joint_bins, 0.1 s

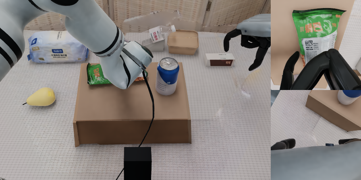R joints 39 -40 17 -92 -118 34 35, 425 -272 255, -18 30 -94, 85 52 0, 78, tips -3 88 132, -11 151 143, -18 80 87, -32 84 75, -49 86 65. L joints -119 -91 5 -76 -60 61 63, 488 77 153, 1 -17 -98, 99 11 -1, 77, tips 23 80 133, 41 145 145, 31 82 79, 47 86 69, 60 82 58. Camera -65 1 689, 65 1 -76, 2 -100 0

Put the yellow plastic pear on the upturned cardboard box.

128 128 128 128 128 128 128 212 128 128 128 128 128 128 128 128 128 128 128 128 128 128 128 130 136 128 121 127 128 130 251 129 125 130 127 131 127 128 128 128 128 128 128 128 128 128
